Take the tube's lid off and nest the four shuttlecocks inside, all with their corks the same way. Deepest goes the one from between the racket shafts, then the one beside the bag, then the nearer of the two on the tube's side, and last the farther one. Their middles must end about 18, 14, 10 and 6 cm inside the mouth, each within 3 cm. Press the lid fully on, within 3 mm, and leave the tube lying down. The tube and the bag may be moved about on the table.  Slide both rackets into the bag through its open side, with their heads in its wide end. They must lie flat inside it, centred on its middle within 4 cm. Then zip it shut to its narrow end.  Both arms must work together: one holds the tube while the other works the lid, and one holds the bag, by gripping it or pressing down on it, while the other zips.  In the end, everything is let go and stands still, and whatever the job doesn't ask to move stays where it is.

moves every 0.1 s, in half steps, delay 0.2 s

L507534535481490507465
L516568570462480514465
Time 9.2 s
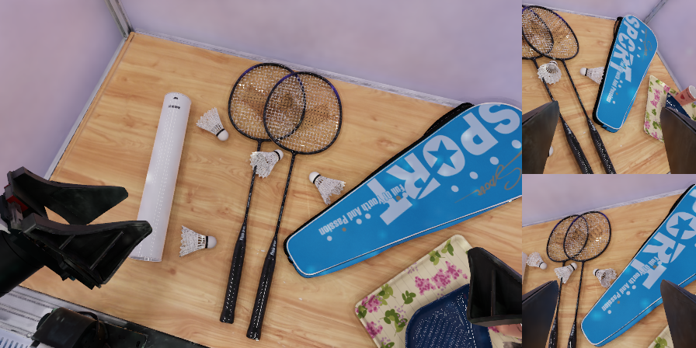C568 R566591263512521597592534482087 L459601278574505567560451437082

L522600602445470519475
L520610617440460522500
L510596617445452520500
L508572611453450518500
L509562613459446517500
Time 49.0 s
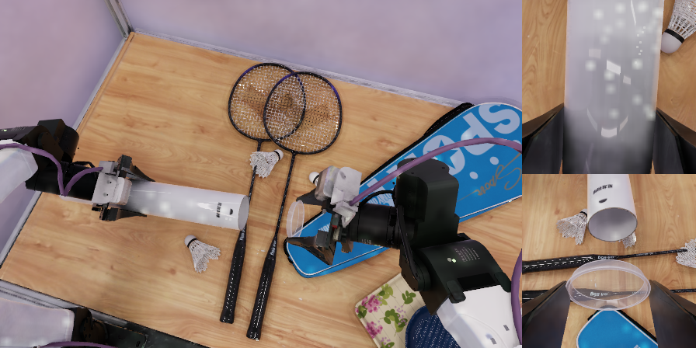C568 R510634281411538525527500596065 L443664301584554495483517403064

L501498496
hold
hold
R501506502
R501506502
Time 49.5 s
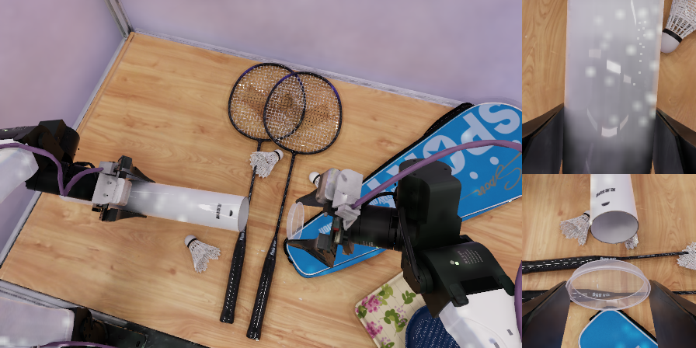C568 R510633280411537525527499596065 L443664300584554494482516403064

R501506502
R501506502
R501506502
R510532475490502471490
R519556447481504445490
R527578423475506420490
R537580412473506406490
R550584408473508397490 L486496508497482497490
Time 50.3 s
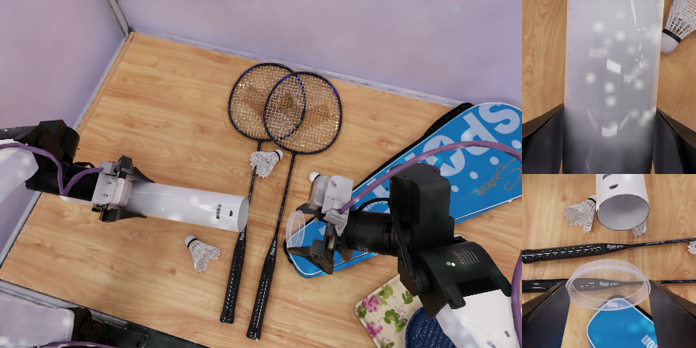C568 R510639274417552521526502596065 L443664300584554494482516403064

R562586412474512393490 L471494514495462495490
R568588414476514391490 L458494519494446493490
R573586417476516391490 L452490521494434491490
R573590429476518393490 L453484527495432489490
R569590439479520394490 L457484532496430486490
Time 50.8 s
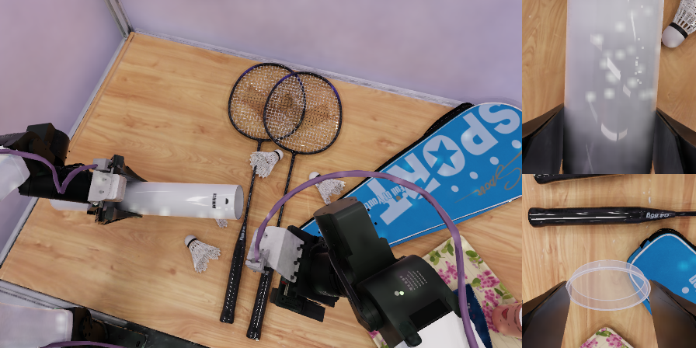C568 R514657254464593507525502597065 L436664301583555510504512401064

R560598460488518421490 L455486534496430485490
R550600477497516447490 L453486535496430485490
R542600493503514470490 L452482539496430486490
R528600505506510482490 L451482542498430486490
R511584518508508490490 L447484541497430488490
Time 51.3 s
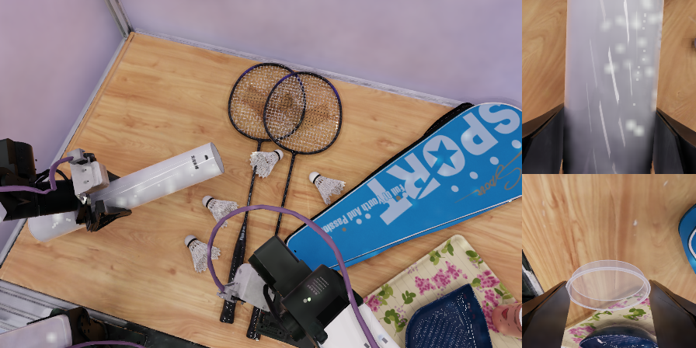C568 R522674244500600498530502595065 L429663303577553537540506409064

R505568519508506492490 L440488540497428490490
R503540520509504494490 L434488542497426495490
R506524517509504494490 L430488541498426494490
R509514512506504492490 L443488536501442498490
R512510507504504491490 L456490530504460501490
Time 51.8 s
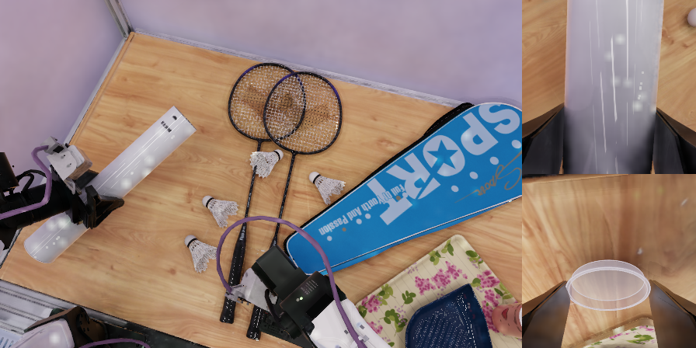C568 R521685245500600500531500595065 L421662306559552561573496432064

R516510504501504489490 L469492525507476502490
R515508502501504487490 L476492519509484504490
R515508502501502489490 L479492516509488504490
R513506501500502492490 L481494515510490506490
R506502500 L483492515510492506490
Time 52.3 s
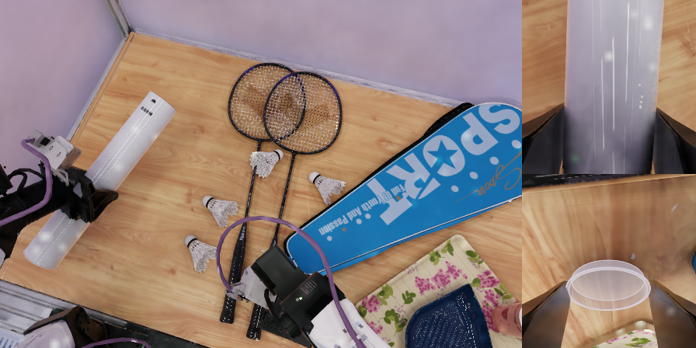C568 R522686246502600501533498595065 L418662308554553566580494440064

R503500497 L487490514510494506490
L491490513509496504490
L494492508507498502490
L497496505
hold
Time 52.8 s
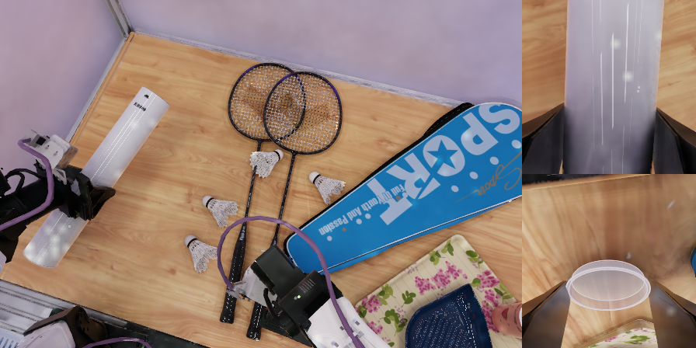C568 R523687246504600502533497594065 L416661309549551571583498444064

hold
hold
hold
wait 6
R498500501500500500514
R498500501500500500510
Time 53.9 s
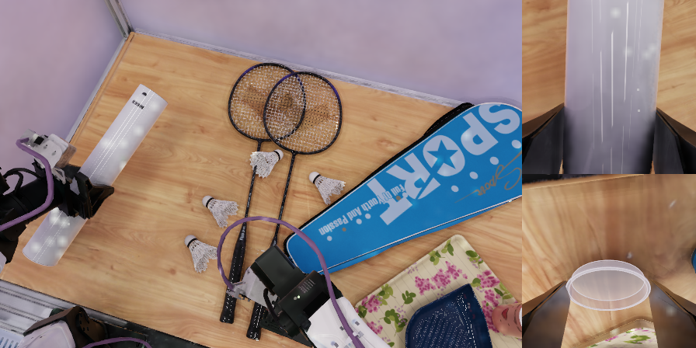C568 R523687246504600502533497594065 L416661310549550571583499444064

R500500500500500500510
R501500502
hold
hold
R501454502
